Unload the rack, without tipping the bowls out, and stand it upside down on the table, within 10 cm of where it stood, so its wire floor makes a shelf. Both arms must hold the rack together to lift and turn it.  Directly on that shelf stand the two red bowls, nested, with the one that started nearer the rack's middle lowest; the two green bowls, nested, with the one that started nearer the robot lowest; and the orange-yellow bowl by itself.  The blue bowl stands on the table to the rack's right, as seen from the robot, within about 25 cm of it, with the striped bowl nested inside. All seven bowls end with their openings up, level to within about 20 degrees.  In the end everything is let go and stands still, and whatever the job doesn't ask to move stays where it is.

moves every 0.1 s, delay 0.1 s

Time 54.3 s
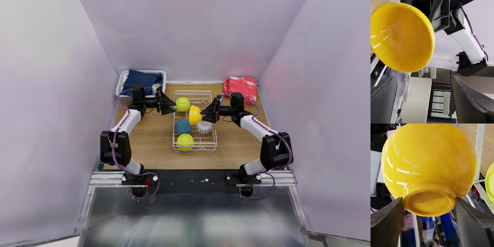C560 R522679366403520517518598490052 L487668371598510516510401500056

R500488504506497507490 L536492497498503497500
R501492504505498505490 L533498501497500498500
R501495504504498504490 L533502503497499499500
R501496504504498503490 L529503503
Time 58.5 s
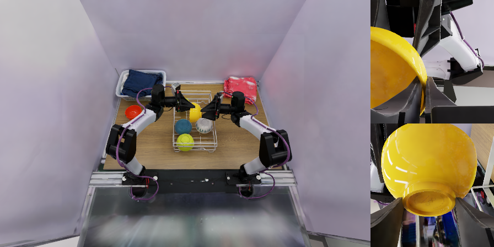C560 R521676368402512515511599495052 L511664370599507512507400501006

R500499500501500500519
R500499500501500500518
hold
hold
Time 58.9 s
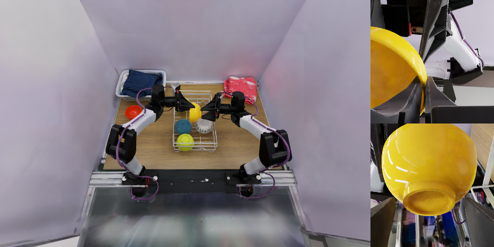C560 R521676368402512515511599496070 L511665370599507511507400502006

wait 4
L495499501
L489499502
L478499503501499501495
L469501502501498503495
L461502498502495506495
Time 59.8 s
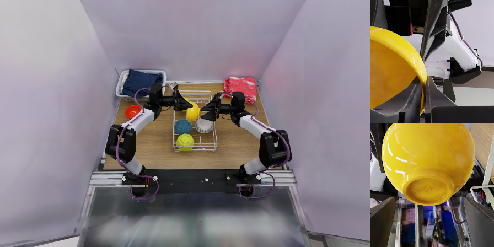C560 R521676368402512515511599496070 L507665372599507513507400502006

L457503493502493509495
L457508487502490513495
L459515484501488517495
R502499500 L461522484499487520495
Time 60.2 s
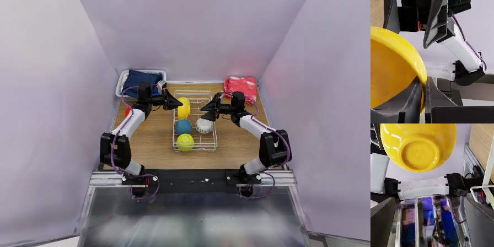C560 R521676368402512515511599496070 L493662372596513523514401498006

R503499500 L460528486497485523495
R505499500 L459530488496485525495
R506499499 L458529489496485526495
R508499499 L458529488496487527495
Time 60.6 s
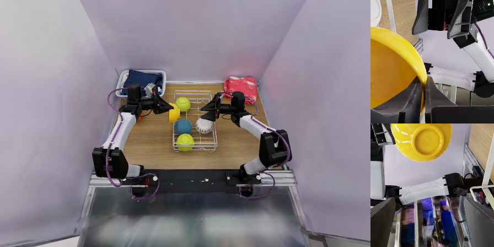C560 R522676368402512515511599496070 L481665368588530538533406500006

R509499499 L458529487495488527495
R511498498 L457529487494489528495
R513498496 L456530486494490529495
R515497495500500501500 L456529486493491529495
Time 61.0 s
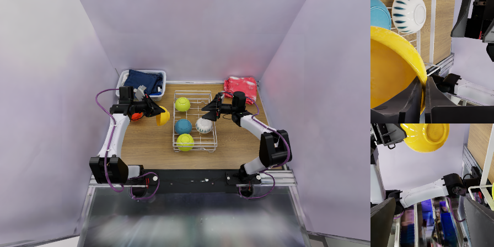C560 R523676369402512516511599496070 L468670366572550548554416507006

R517497494500501501500 L455529485493492529495
R517498493 L454529485492493529495
R518501492498501500500 L453528485492494530495
R518502492498502500500 L452528485491495530495
